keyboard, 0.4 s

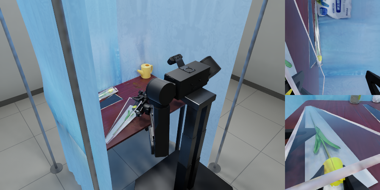R -54 1016 1318, -71 36 -61, -66 -2 75, 28. L -67 932 1250, -89 -2 46, 2 -100 -1, 99. Camera 1045, 0 56 83, 100 0 0

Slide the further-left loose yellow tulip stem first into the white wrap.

R> a6 f1 s14 q1 x3
